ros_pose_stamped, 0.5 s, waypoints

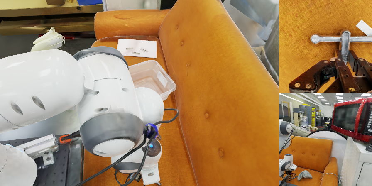R 404 64 19, -7 4 -100, 63 78 -1, 18. Camera 360 -199 984, 7 60 -79, 99 -12 0
pose: {position: {x: 0.4041, y: 0.0640, z: 0.0190}, orientation: {x: -0.331, y: -0.943, z: -0.009, w: 0.042}}
gripper: {position: 0.0177}

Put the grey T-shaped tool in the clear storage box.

pose: {position: {x: 0.4019, y: 0.0640, z: 0.0200}, orientation: {x: -0.331, y: -0.942, z: -0.007, w: 0.046}}
gripper: {position: 0.0000}
